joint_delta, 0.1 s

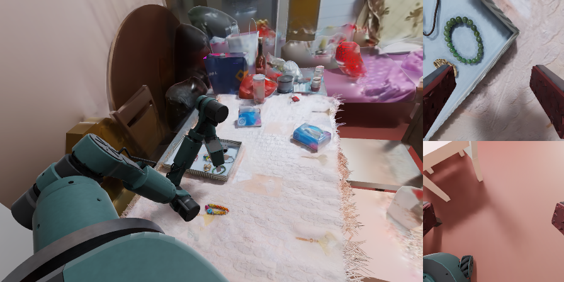R joints 68 -84 70 132 -19 -61 -157, 353 -413 39, 64 1 -77, -1 -100 -3, 86. L joints -121 -81 89 -115 -7 133 22, 493 531 100, 3 5 -100, -39 -92 -6, 54. Base. Head 52 42. Camera 189 40 668, 42 67 -62, 76 -62 -16

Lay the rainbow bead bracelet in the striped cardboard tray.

L590535595400450476486501 B500500500 E499500
